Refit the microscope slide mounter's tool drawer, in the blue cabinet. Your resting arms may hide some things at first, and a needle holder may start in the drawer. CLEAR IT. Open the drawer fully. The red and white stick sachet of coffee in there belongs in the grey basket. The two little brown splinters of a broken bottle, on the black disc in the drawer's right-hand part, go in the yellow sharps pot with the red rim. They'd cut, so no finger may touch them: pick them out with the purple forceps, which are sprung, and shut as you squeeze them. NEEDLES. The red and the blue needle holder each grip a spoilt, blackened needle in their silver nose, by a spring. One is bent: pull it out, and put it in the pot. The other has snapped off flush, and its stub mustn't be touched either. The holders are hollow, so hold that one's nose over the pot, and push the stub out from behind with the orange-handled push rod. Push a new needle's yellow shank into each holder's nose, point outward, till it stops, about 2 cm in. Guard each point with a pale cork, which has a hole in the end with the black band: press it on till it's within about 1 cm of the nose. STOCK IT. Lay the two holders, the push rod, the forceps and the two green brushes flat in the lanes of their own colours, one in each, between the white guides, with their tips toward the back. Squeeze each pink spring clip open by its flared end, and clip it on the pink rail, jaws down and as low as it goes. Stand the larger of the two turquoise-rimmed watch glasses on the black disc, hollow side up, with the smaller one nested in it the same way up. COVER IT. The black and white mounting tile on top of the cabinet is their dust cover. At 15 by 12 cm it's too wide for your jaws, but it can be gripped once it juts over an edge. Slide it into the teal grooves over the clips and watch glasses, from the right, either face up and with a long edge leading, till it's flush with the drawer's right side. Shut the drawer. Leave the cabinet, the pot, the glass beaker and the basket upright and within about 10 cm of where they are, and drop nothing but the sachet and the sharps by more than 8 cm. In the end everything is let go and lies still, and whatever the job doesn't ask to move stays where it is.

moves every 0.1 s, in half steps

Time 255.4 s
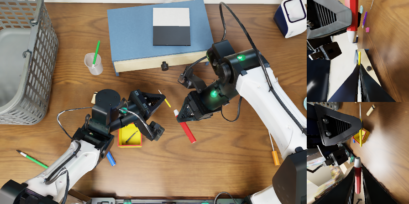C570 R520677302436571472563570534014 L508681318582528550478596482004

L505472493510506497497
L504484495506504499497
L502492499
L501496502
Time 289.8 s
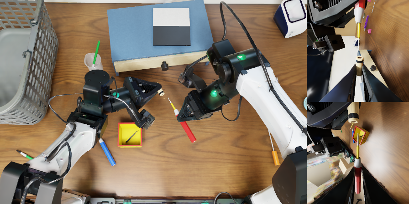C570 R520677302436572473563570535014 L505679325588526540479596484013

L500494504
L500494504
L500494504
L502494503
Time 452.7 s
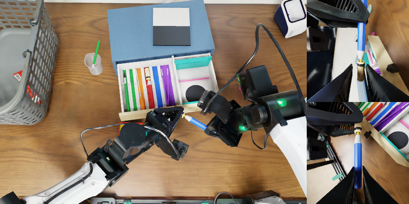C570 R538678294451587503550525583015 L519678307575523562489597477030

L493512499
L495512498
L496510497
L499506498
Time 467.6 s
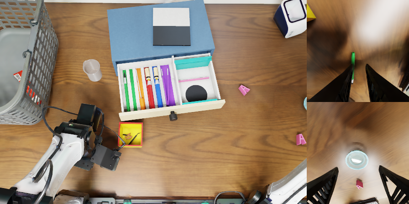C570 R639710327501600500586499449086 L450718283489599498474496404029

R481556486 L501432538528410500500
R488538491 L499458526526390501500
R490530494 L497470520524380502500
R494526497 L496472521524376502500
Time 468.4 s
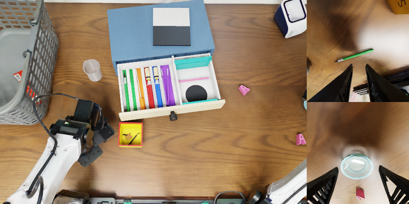C570 R638718325502600500586499449086 L449713285484599501573513432029

R494514497 L497470523532372500500
R494514497 L497470523532374500500
R494512497 L497470523535374501500
R495510498 L497470523535374501500
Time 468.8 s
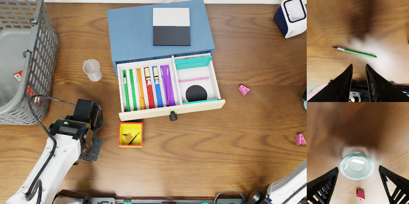C570 R637718325501600500586499449086 L448712286481598501597519487029

R496508497 L494470522535374501500
R497508499498500501474 L494468522537374500500
R497506499498500501473 L494468522538374502500
R498506501498500501487 L495468524538376502500
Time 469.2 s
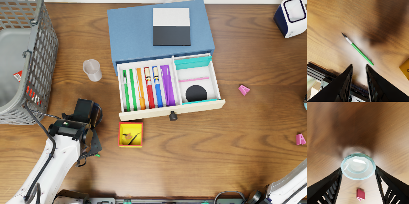C570 R637719325501600500586499448067 L447711287479598502587518546029

R497506499498498501493 L494468522539376501500
R498504501498498501493 L494470522535390501500
R498504501499498503493 L493470520532404500500
R498504501 L496472521529424502500
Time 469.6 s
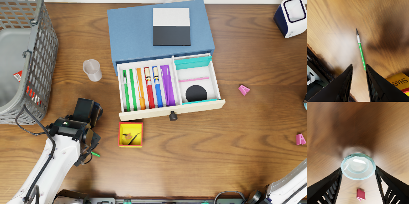C570 R637719325501600499586499448067 L446710288478597502553510584029

R498504501 L495474519526436501500
R500504500 L496474518520456503500
L496474518517474502500
R500504500 L498476517513486502500
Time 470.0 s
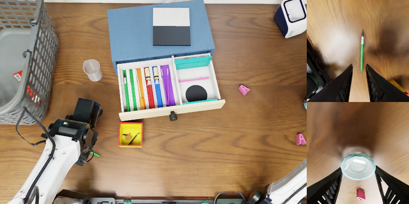C570 R637719325501600499586499448067 L445709288477597503535506593029

R500504500 L499476519511492503500
L498478517511494503500
L498478517511494503500
L499482514508496502500
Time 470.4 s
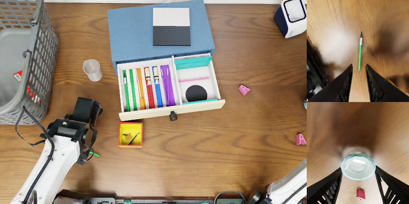C570 R637719325501600499586499448067 L445707289476597505533503594029

L500488509
R499504498 L500494504
R500504500
hold
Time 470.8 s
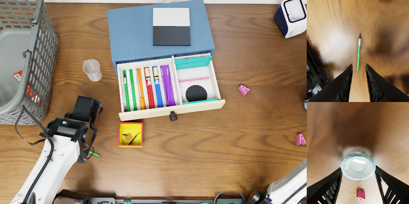C570 R637719325501600499586499448067 L445706290476597506532502595029

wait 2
R490466503 L497530499500504500500
R481428506500496500490 L496560500500506500500
R443396525503488498490 L490582490496508500500
R417370549509482492504 L487590473486508503500
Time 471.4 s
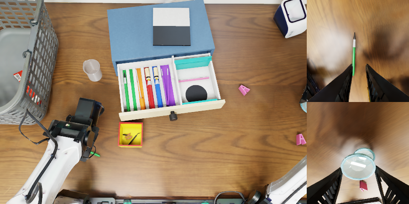C570 R630715324496600492588500453067 L445713293476596512533496594029

R387356552515478489500 L486572471485508502500
R379344550521478488500 L489556472487506501500
R373350532523480487490 L489548476489504501500
R370364518520482491490 L492546477489504501500
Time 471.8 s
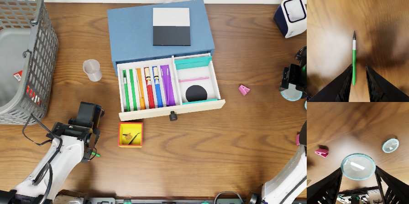C570 R607699331499600493595499470067 L445719293476596511535498594029

R358386509518480492504 L492538473489504501500
R351406504516480496500 L492528473489502501500
R344428500514478497500 L491522475491502500500
R342446497511478499500 L492520477491502500500
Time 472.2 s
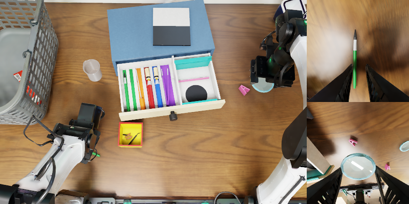C570 R581690334501600496599498488067 L444721293476597510535499594029

R343464498511480499500 L493520476491502500500
R344476500511480499490 L494520478491502500500
R348486496512482500490 L495516482493502499500
R352498494510484501504 L497508490
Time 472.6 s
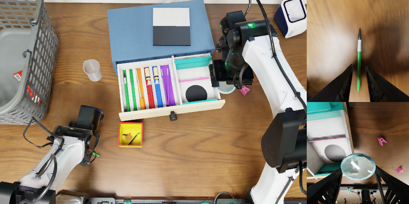C570 R552691332503600496600498507067 L443723291476597508536501593029

R377502493508488502500 L501504493497502499471
R400502490508492502500 L501504493497500499471
R444486499511500503490 L501504493497500499491
R478474506511506503504 L501504493497500499494
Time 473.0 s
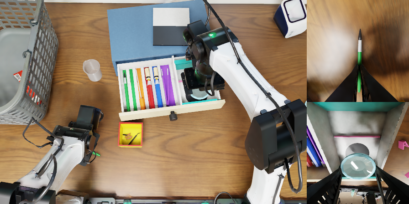C570 R537695330503600496599497516067 L443723291476597508536501593007

R498474508509508504500 L501504493497500499494
R501474511509508504500 L501504493497500499494
R501474511509506504490 L502504495
R501474511509506504490 L502504495
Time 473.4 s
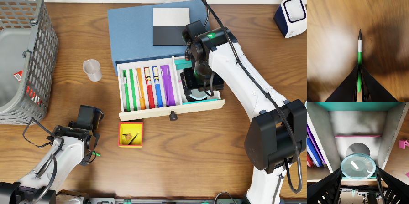C570 R536695330503600496599497514067 L443723291476597508536501593007

R500474509509506504504 L502504495
R500474509508504502500 L502504495
R501476506508502502500 L502504495
R500478504506502503500 L502504495
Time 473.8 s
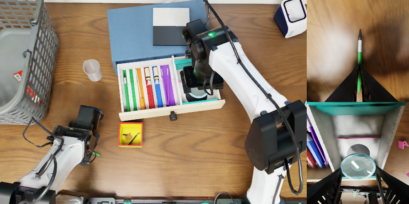C570 R536693330503600498599498513067 L443723291476597508536501593007

R503484501 L502504495
R503490501 L502504495
R503496501 L502504495
L502504495
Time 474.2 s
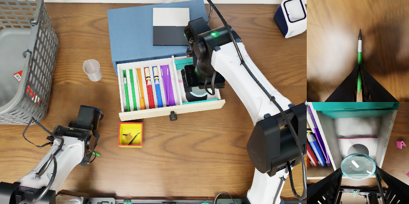C570 R536691331502600500599498512067 L443723291476597508536501593007

R500500500500500500490 L502504495
R500500500500498500504 L502504495
L502504495
R500520500 L504464500497502499494
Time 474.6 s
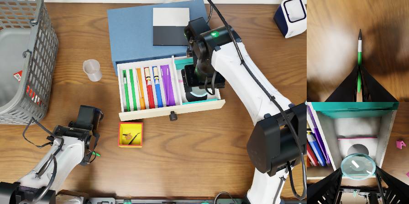C570 R536691331502600501599498512067 L443723290475597507536503593007

R502540499500500500490 L508424507497506499494
R505560493 L527376549505520497494
R508572482491500496504 L548340611522534494494
R508562482491500496500 L565328620524546493494
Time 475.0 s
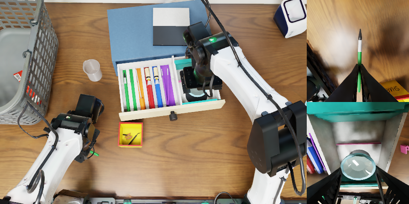C570 R536698333500600504599499512067 L446707292476597502545509589007

R506552483491500496500 L571328602519554494494
R506548483491500496500 L586342596517564493494
R507548484491500496500 L597354599515574494494
R508542482491500496500 L610404615513582495494
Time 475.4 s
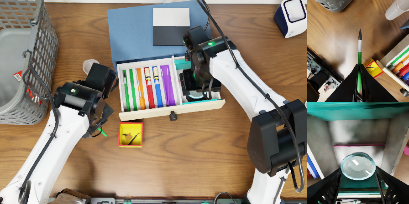C570 R536701333500600505599499512067 L460685306482598512572505570007

R508536482488500495500 L615448628511588496494
R508532482488500495500 L610506626508584498494
R507530484491500496500 L608536627510580497494
R507530484491500496500 L592540602511568499494
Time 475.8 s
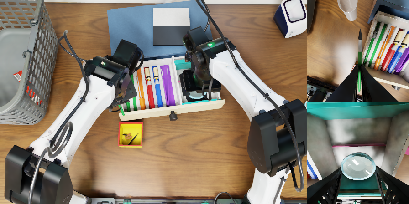C570 R536702332500600504599499512067 L476691324489598518593504536007

R506530483488500495490 L580532586511560499494
R506526485491500496504 L556502558512540498494
R504522491492500498500 L537478541514524497494
R504518491494500497514 L526464529513512495494
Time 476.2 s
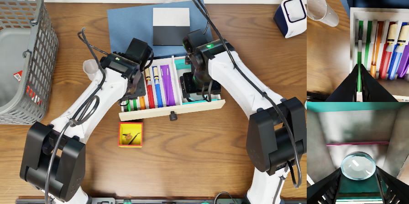C570 R536704331501600501599499512069 L481698329491598518598505518007

R502510495496500497511 L524462530515508494494
R501504497497500499506 L524462530515506494494
R501504497 L524462530515504494494
L520468523511502496494
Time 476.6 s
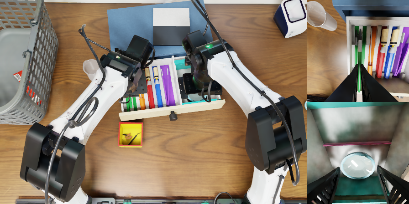C570 R536705331502600500599498512078 L483695332494597522599503515007

L512480514508500498494
L504490507
L499494503
L499496503
L499496503
L499496503
L498496501
L498496501
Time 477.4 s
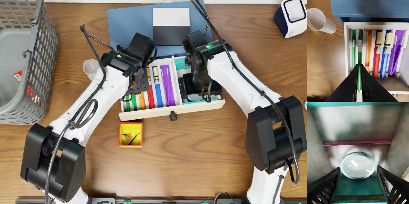C570 R537705331502600500599498512078 L485694333494597524599502515007

hold
hold
R500472500 L504524503
R500444500 L509552504
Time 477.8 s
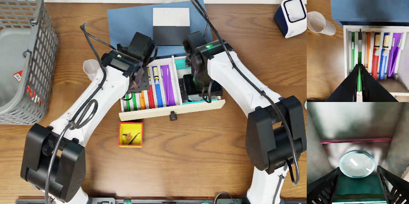C570 R537704329503600497599497512078 L486693335496596528599500515007

R500404512 L503570494
R498374529512502505500 L491586475487500505494
R542402550515510506491 L487582473483500507494
R587440568515520506491 L488574475485500506494
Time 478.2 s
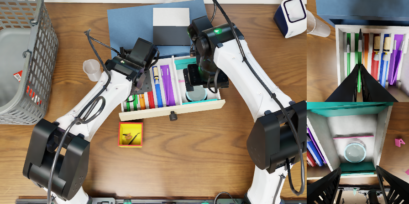C570 R541691332502600497600498507072 L487700336497595530599499515007

R630480565510524501495 L489558476487500505494
R642500560507524501500 L488548475487500505494
R642514549504520500500 L489542476487500505494
R644516543506518499500 L490540478487500505494
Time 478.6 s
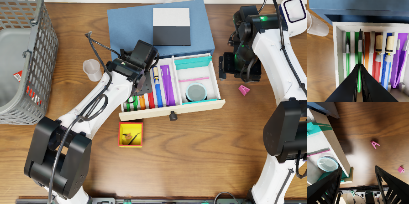C570 R566693338501600495599498488069 L487702336497596529599499515007

R646512535509518500500 L490540478487500505494
R648510527510516497500 L490538478487500505494
R649512513508516498500 L491532480489500504514
R652514504508516498500 L493518488494500501508
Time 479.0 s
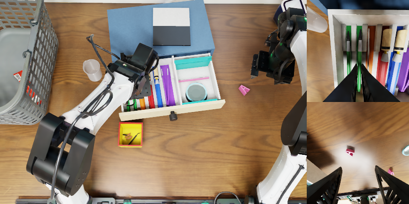C570 R592697340500600496596499472069 L486706334495597525599502515013

R651516491507518496500 L496508493498500501505
R650516482507518496500 L498502497
R645516469505516497500
R643520461503516496500
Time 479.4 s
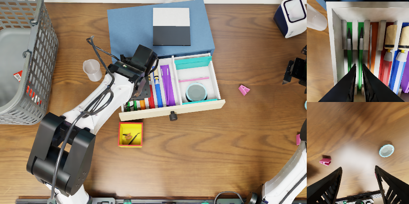C570 R617702334499600497590499457069 L485707333494597524599502515015

R623516461503512496500
R603512467504508495500
R580502478506504494500
R565498484506502494500
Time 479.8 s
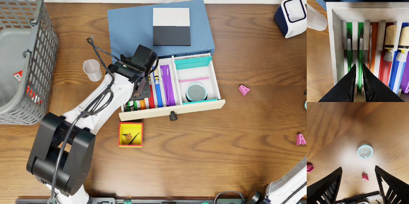C570 R632705326498600496585500448069 L485707333494597524599502515015

R541496495506498494500
R526492506506496494500
R514490513504494495500
R511490512504494495500
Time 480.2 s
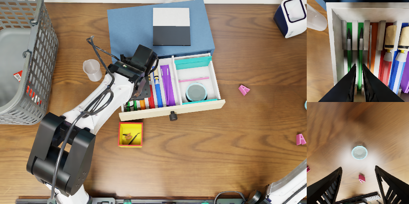C570 R635706325498600497585500447069 L486707333494597524599502515015

R511490512504496495500
R511488512504496495500
R511488512504496495500
R507492508503498496500
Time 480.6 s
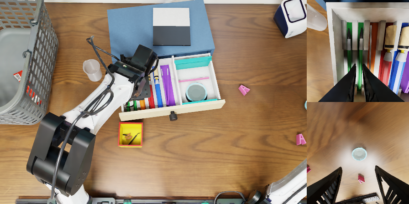C570 R636705326499600498586500449069 L485707333494597524599502515015

R504496503
hold
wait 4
R499530498 L501476502
R500558496 L501454502
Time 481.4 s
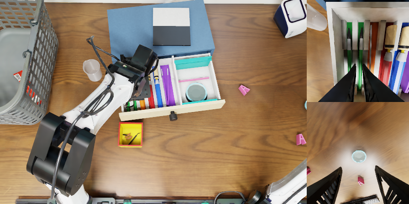C570 R638706328502600502586499449069 L485707332493597523599503515015

R494580485 L502422503
R486584476491500505500 L509392516507500496500
R486568476491500505500 L510384522510500494500
R488550479493500504500 L510394522510500494500
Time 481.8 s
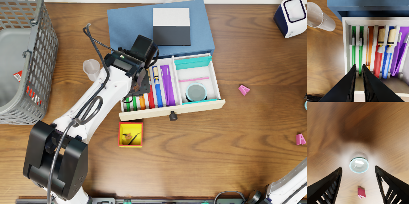C570 R637716327502600501586499449069 L485694332493597522599504515015

R492538482495500503500 L508430518509500495500
R490538483495500503500 L506458515507500496500
R489532481493500504500 L505476509
R489524481493500504500 L504478507
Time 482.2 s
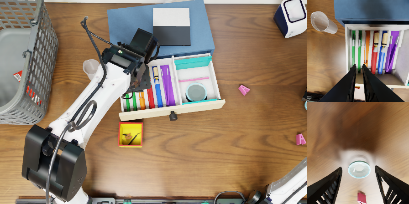C570 R637720327502600501586499449069 L485690333494597523599503515015

R492516482495500503500 L504478507
R491514484 L502478508
R493514483495500503500 L503482510
R493512483 L503488505
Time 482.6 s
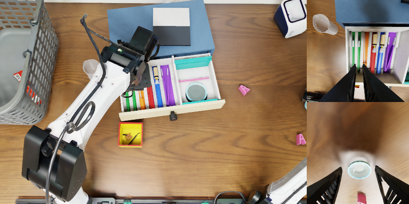C570 R637721327501600501586499449069 L486688333494597524599502515015

R495510487 L501494502
R497506490
R500502496498500501473
R501500497500500500473
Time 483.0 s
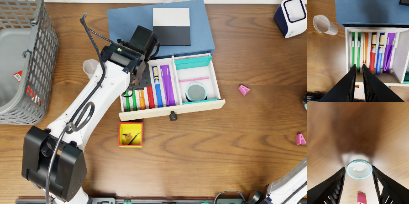C570 R636722325500600499586500449052 L486687333494597524599502515015

R502500499500500500487
R500500500500500500493
R500500500500500500493
R500500500500500500493
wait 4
R492462502
R483424507500496500490
